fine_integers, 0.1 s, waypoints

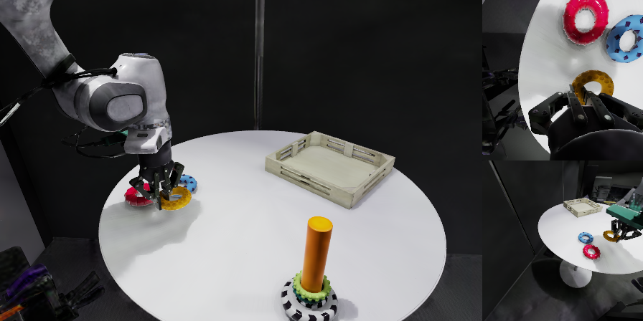R 482 104 66, -1 -2 -100, 100 0 -1, 19. Camera 187 -481 528, 61 63 -48, 72 -69 -1
48186,10364,6592,22154,22196,-367,1918

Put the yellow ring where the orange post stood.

47841,5366,6303,22214,22221,-57,81
